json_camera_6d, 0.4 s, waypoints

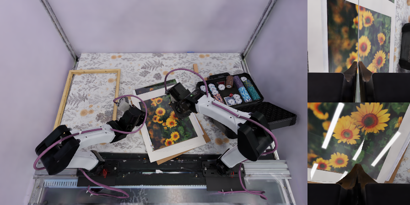R 132 75 944, -16 22 96, 86 -45 24, 0. L -44 60 981, 29 -42 86, 67 -55 -50, 3. Camera 954, -2 -50 -86
{"right": {"position": [0.132, 0.075, 0.944], "rotation": [-0.483, -0.868, 0.117, 0.861, -0.447, 0.241], "gripper": 0.000}, "left": {"position": [-0.044, 0.060, 0.981], "rotation": [-0.681, -0.722, -0.121, 0.671, -0.549, -0.498], "gripper": 0.003}}

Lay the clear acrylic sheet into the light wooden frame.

{"right": {"position": [0.173, 0.076, 0.892], "rotation": [-0.632, -0.775, 0.006, 0.733, -0.596, 0.328], "gripper": 0.000}, "left": {"position": [-0.056, 0.076, 0.987], "rotation": [-0.644, -0.754, -0.131, 0.721, -0.541, -0.434], "gripper": 0.000}}
